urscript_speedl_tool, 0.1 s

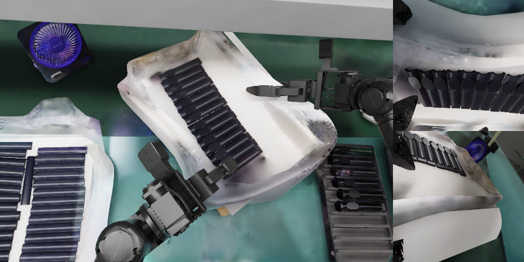R 252 717 413, -79 54 29, 61 62 49, 92. L 154 712 157, 54 72 44, 58 -69 43, 92. Camera 822, 12 93 35, 99 -13 0

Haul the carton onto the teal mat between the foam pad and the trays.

speedl(in_tool([-0.017, -0.010, -0.003, 0.01, -0.03, -0.02]), a=5) # right
rq_move(0) # right
speedl(in_tool([-0.026, -0.008, -0.001, -0.01, -0.06, -0.04]), a=5) # left
rq_move(0) # left
